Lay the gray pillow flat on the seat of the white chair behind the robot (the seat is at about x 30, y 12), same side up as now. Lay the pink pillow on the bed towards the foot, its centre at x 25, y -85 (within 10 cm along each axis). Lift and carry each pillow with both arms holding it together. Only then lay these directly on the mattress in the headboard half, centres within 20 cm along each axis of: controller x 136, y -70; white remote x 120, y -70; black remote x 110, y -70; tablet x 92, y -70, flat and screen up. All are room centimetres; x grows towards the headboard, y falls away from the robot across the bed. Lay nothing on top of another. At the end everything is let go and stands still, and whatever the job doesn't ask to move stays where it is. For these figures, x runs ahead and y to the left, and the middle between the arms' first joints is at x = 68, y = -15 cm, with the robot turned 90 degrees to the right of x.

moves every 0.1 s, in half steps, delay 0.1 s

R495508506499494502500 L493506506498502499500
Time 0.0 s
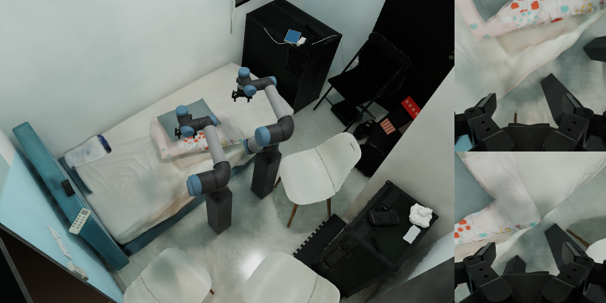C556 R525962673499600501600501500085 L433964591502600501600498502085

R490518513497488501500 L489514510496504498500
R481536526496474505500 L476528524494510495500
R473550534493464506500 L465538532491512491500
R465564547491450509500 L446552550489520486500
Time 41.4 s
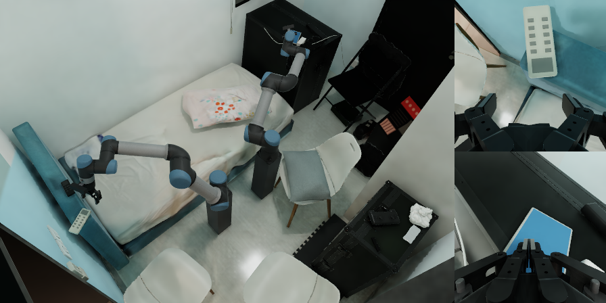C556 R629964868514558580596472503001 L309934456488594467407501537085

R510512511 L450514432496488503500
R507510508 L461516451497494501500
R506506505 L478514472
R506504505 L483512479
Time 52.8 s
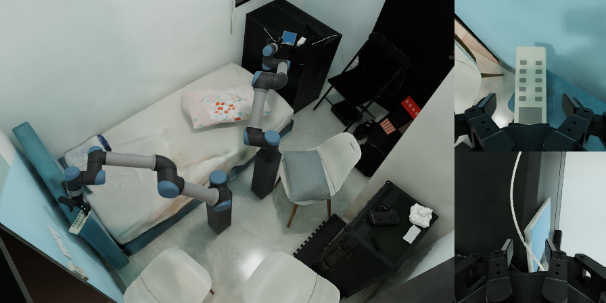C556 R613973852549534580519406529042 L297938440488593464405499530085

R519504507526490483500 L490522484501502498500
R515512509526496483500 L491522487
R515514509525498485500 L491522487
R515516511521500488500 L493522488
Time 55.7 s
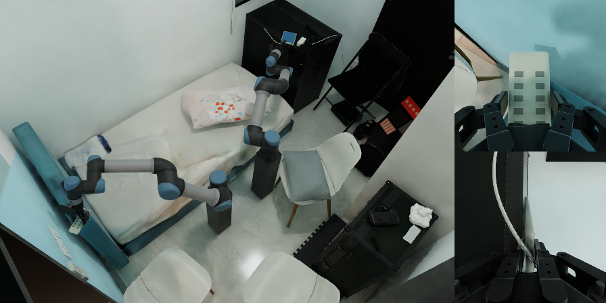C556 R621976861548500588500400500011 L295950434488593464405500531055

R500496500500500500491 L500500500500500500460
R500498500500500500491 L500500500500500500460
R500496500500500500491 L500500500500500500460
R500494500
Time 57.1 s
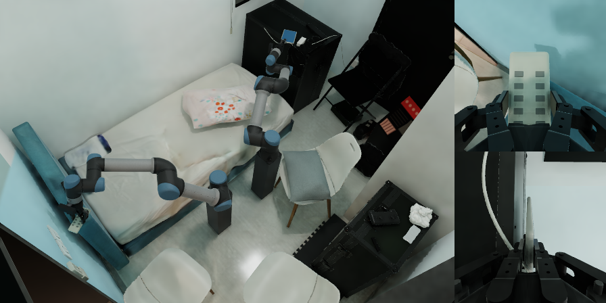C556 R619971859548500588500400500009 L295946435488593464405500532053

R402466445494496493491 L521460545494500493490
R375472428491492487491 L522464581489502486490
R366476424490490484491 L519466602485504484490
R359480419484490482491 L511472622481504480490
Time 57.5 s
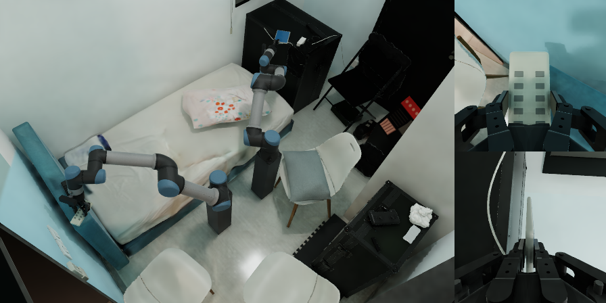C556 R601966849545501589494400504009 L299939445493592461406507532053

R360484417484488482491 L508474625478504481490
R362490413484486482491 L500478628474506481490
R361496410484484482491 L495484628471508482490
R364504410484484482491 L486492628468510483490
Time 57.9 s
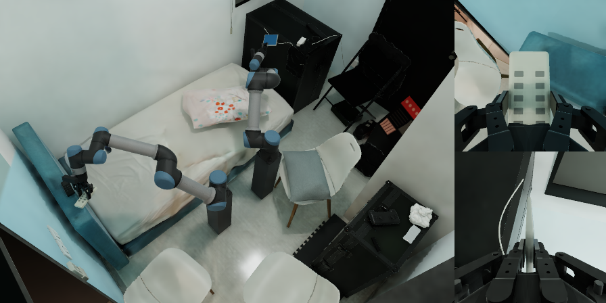C556 R576963833538506592482403513009 L300934468502585448408523533053

R364508408483484483491 L484502629466512484490
R365516406483482483491 L477516629464512487490
R365520406483480485491 L475524625465512490490
R367528407484476488491 L466544619466512493490
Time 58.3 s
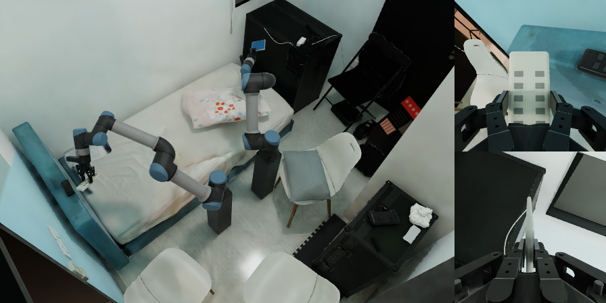C556 R552965817529512595470407521009 L298934492505572430414538533053

R369532408482476492491 L464554615468514494490
R370540406482476492491 L462570610469514495490
R372542405481476493491 L462578606473514496490
R373548403483474494491 L465592598476512500490
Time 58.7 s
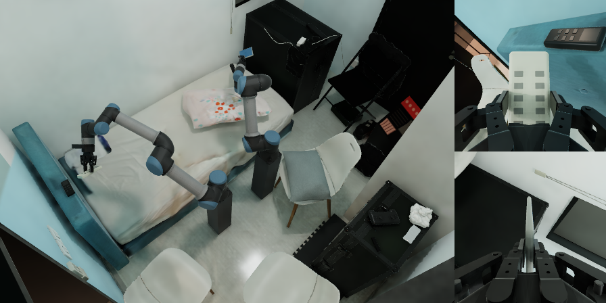C556 R529971800516522596461412526009 L292943513501556417418547532053

R375548404482474496491 L468596596478510501490
R376552402484474497491 L473602591482508500490
R379552399483472499491 L474606587486508502490
R381554396483472499491 L482610585489506504490
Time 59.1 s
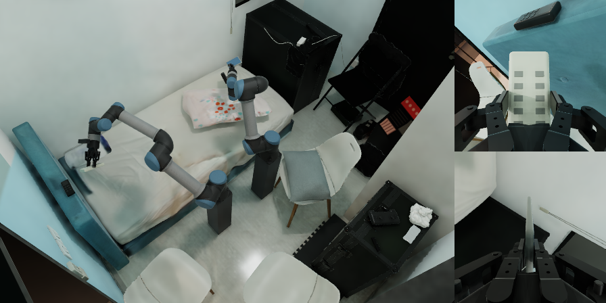C556 R506980782501532595454416529009 L286960530495546411419551530053

R382552394483472499491 L486612582493504506490
R383552392483472499491 L492616583497500505490
R384552390482472500491 L496618580502498505490
R387550387484470501491 L505620580506494505490
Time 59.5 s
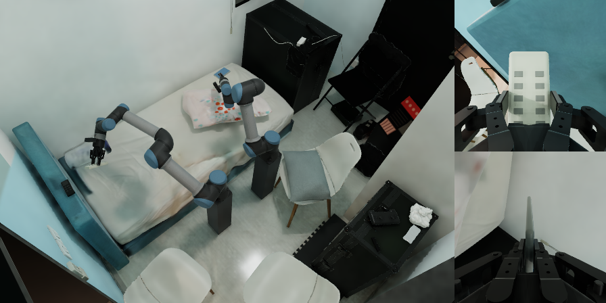C556 R485990763484542589449419529009 L284979546492543410418548530053

R388548386484470501491 L508620577510492507490
R391548385484470501491 L513620577515490509490
R391548385484470501491 L515622576517488510490
R391548383484470501491 L521622574522486510490
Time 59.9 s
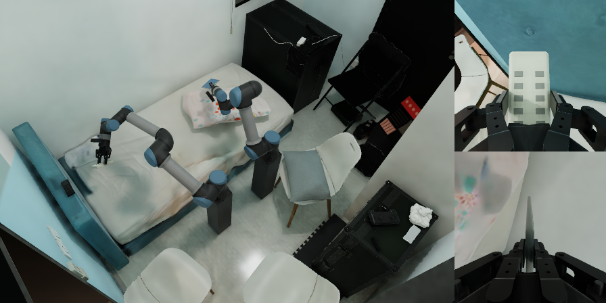C556 R465998743468550580444421527009 L286999560494549413414541529053

R392550381484468501491 L523622573524486511490
R393554379484468501491 L526618572528486511490
R396556378484468501491 L528616573527486513490
R396558378481468502491 L533610571530484512490
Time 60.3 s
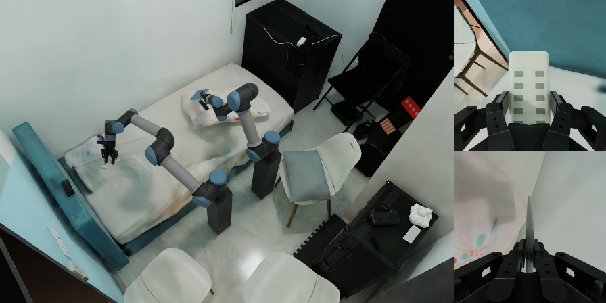C556 R445999722452556567441423522009 L290999573497562422409530527053

R398556379481468502491 L537606568531484514490
R398558379481468502491 L543600564533486513490
R398560377484468501491 L544598561533488515490
R401566376482468500491 L549596556532488513490
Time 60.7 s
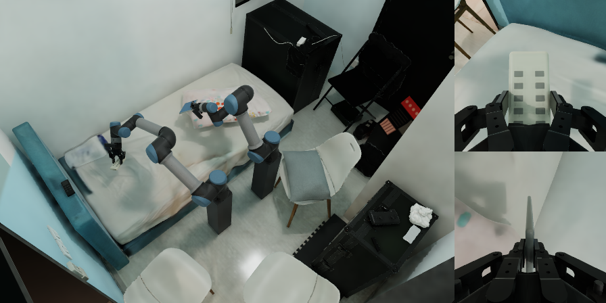C556 R426999700439562550438424518009 L298999586498576436404517523053

R405568378482468500491 L548596553532488513490
R411576379481468502491 L549598545531490510490
R415584380481468502491 L549596541529490509490
R426598390484472501491 L543590527522492506490
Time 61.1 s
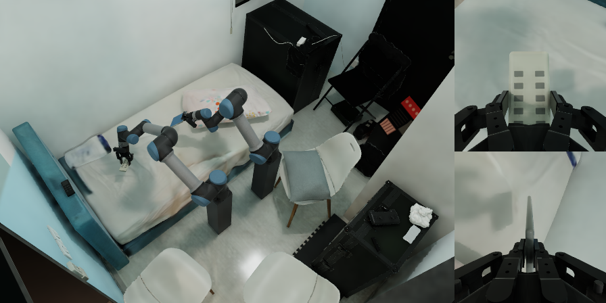C556 R409999678430565529436425514009 L307999595496588452402506518053

R436604401487476500491 L535580521517494506490
R459600428489484499491 L522566510509498504490
R472590447492488498491 L517560506507498503490
R488572470496492500491 L511550501
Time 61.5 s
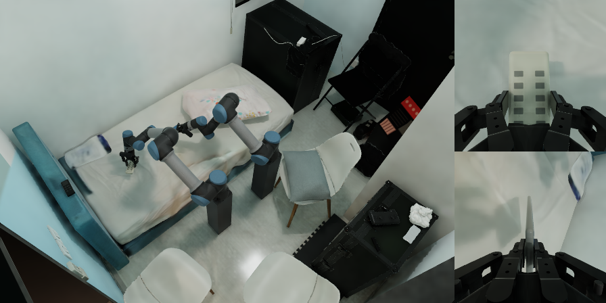C556 R399999662426566514435425511009 L312999599494592461401500515053

R492562479 L509544500
R500546487 L507536499
R500540491 L505532498
R501530494 L504526497
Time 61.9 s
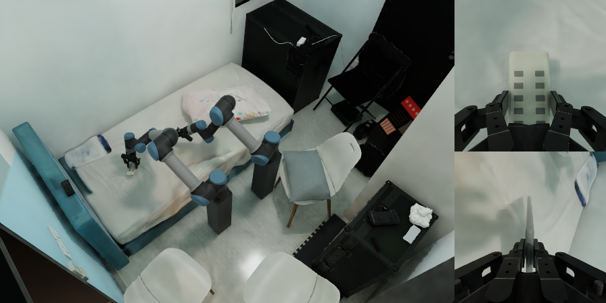C556 R397999659426566511435425510009 L313999599494592462401499515053

R501526494 L504522497
R503520495498500499527 L503516499
R503518495498500499527 L501512498
R510526493499498497527 L501510498501500498528
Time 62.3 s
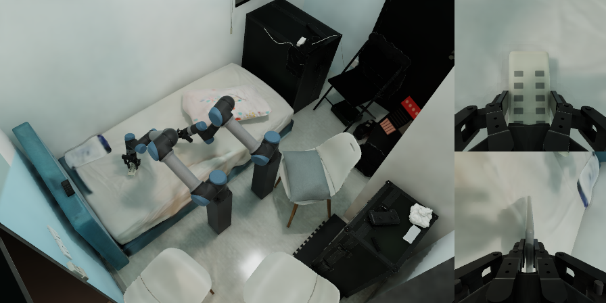C556 R397999659426566511435425510014 L314999599494592462401500515053

R519538493501498498517 L501508498501500498528
R528556493501500498505 L501508498500500500528
R532566493 L500508496498500499522
R532572493 L499488497500500500511
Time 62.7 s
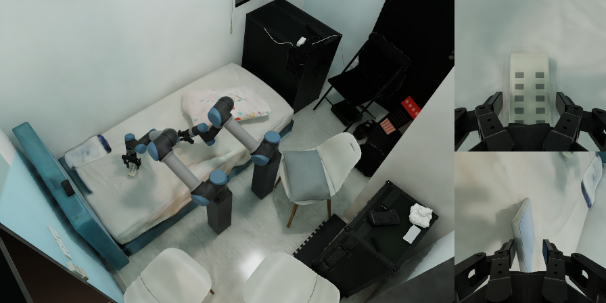C556 R400999658426566511435425510036 L314999599494593463401500515075

R532572493 L501470498
R535564492 L500434500
R542558491 L500412500
R547544489 L500416500
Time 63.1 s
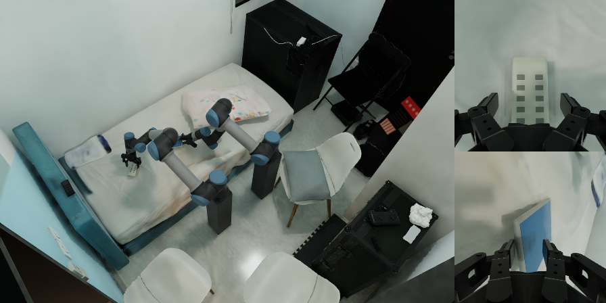C556 R406999658426566512435425510036 L314999599494593463401500515080

R551536491 L501436498
R549522490 L501466498
R546516491 L500482500
R530510492 L500494500
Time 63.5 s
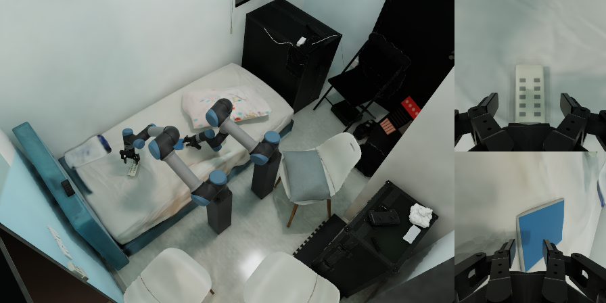C556 R414999656426566512435425510036 L314999599494593463401500515080

R516508494 L500494500
R506508496 L500494500
R504508497 L500494500
R504508497
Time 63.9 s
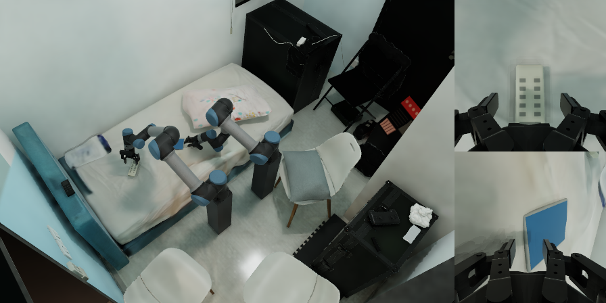C556 R416999656426566511434425510036 L314999599494593463401500515080

R504506497
R504504497
hold
hold
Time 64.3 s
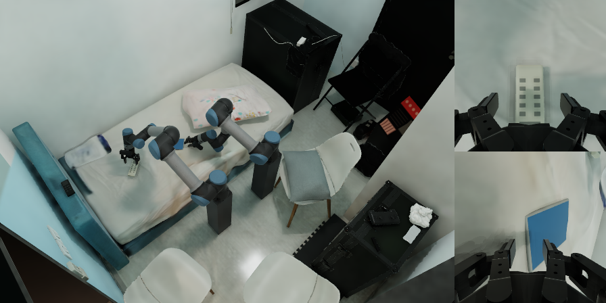C556 R416999656426567511434425510036 L314999599494593463401500515080

hold
R504486500 L499498497
R508470502 L498494495501502498500
R524438516500500496500 L495488491501504498500
R536418528502500492500 L494484489502506496500
R566402553506498483500 L492478485502508496500
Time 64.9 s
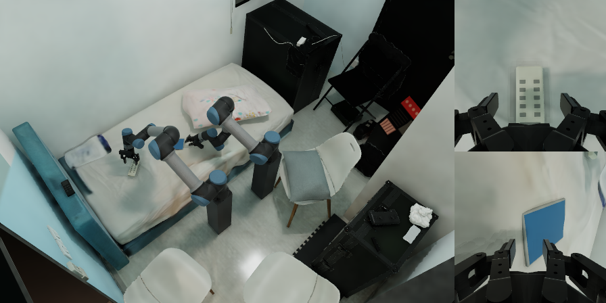C556 R419999657428568511433427510036 L313999598495593463401501516080

R585402569508498477500 L491472481504510495500
R609414582507498470500 L489466477504514495500
R617426586508498468500 L488462474505514494500
R629442583506496468500 L485458471505516494500
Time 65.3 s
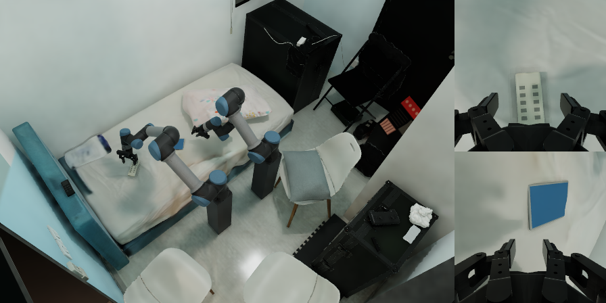C556 R436999669439578513422438507036 L312999595495594466403503523080

R633446580506494468500 L485454466505518494500
R641454572503494470500 L484448464507520494500
R644456570501492470500 L482446463507522494500
R647460562499492473500 L483444461507522494500
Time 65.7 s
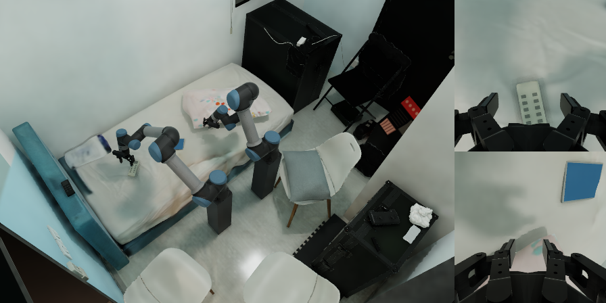C556 R461999682456589513410456502036 L309999589495595470406506535080

R648460561499492473500 L483446461507522494500
R651462555498492477500 L486446460507522494500
R652462553497492479500 L486446460509522495500
R651460551498492481500 L488446459506522496500
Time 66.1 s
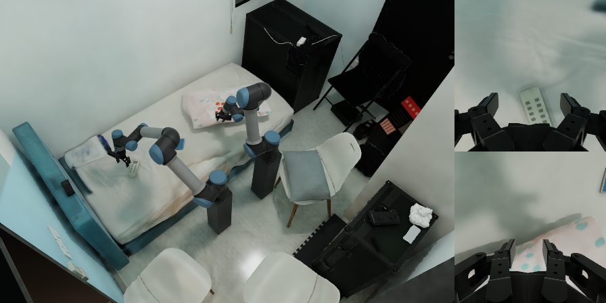C556 R488999693471595509404471497036 L307999582495597475413508548080

R652458549497492483500 L488446459506522496500
R651456544496492485500 L488446459505522498500
R653456541498494486500 L486446458507522499500
R653454536499494488500 L489446457507522499500
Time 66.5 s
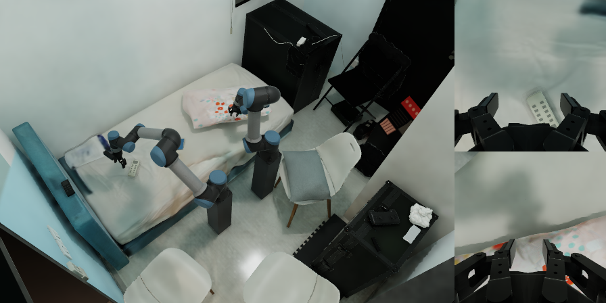C556 R516999702481598505402481493036 L304999575493598480420507560080

R655454533498494490500 L488446459507524499500
R655452526497494492500 L488446459507524499500
R657452523498494490500 L488448459506524501500
R657450514500494491540 L489446457506522501505
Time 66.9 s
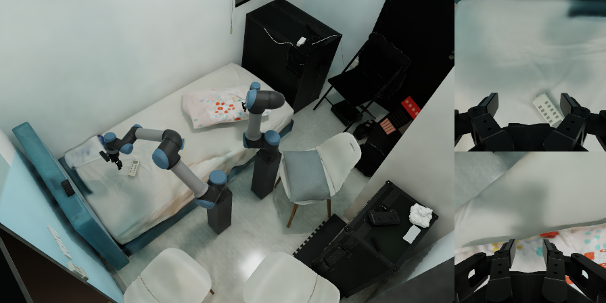C556 R545999707487599503401488489036 L302999567492599485430505572080

R657448509499496493540 L488444459505522503505
R657446501501496494540 L488444459507524503505
R656446496501496494536 L487444461507524503500
R653446484501494494524 L487444461507524503500
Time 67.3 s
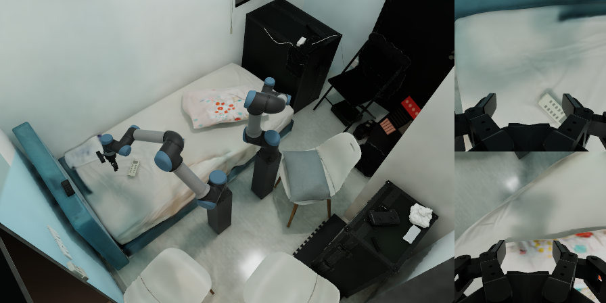C556 R573999708492600501401492486067 L301999560489599491442501581085

R654446477500494496512 L487442461507522503500
R650446467500494496500 L487440461506524505500
R649446460500494496500 L485440462506522507500
R644446448500494496500 L485440462506522507500
